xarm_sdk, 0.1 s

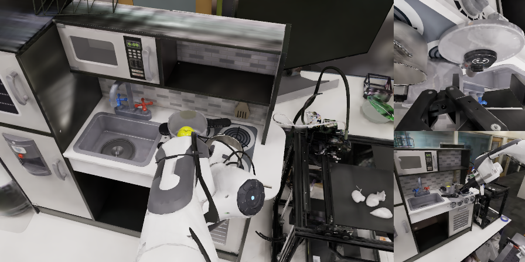R 602 85 588, 59 49 -64, -63 77 0, 66. Camera 65 -31 1333, 67 10 -74, 15 -99 0
arm.set_servo_cartesian([602.1, 85.3, 587.9, 179.7, 50.1, -141.0])
arm.set_gripper_position(640)

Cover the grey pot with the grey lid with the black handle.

arm.set_servo_cartesian([607.7, 89.6, 582.6, 179.6, 50.2, -141.5])
